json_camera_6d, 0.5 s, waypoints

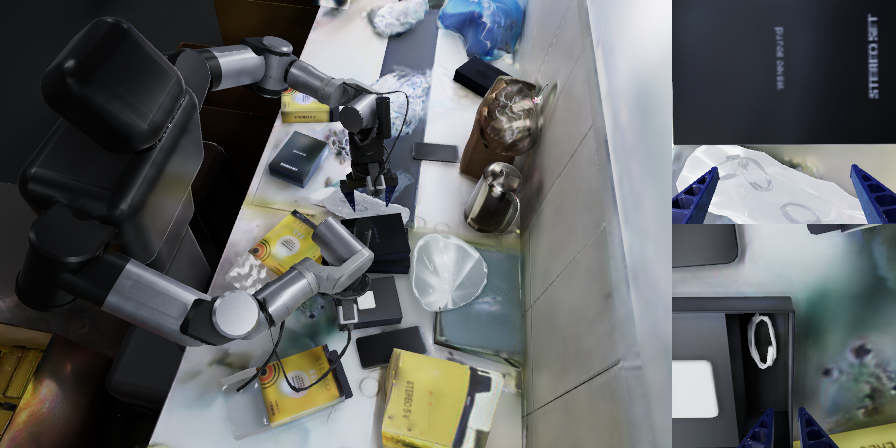R 6 188 1168, -1 55 84, -99 11 -9, 17. L 95 -48 1274, 10 84 54, -99 15 -4, 88. Camera 1159, 0 -55 -84
{"right": {"position": [0.006, 0.188, 1.168], "rotation": [0.144, 0.828, -0.543, -0.990, 0.115, -0.087], "gripper": 0.017}, "left": {"position": [0.095, -0.048, 1.274], "rotation": [0.114, 0.527, -0.842, -0.988, 0.147, -0.042], "gripper": 0.088}}

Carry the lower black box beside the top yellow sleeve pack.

{"right": {"position": [0.003, 0.216, 1.208], "rotation": [0.140, 0.827, -0.544, -0.990, 0.111, -0.086], "gripper": 0.018}, "left": {"position": [0.095, -0.049, 1.277], "rotation": [0.114, 0.532, -0.839, -0.988, 0.149, -0.040], "gripper": 0.090}}
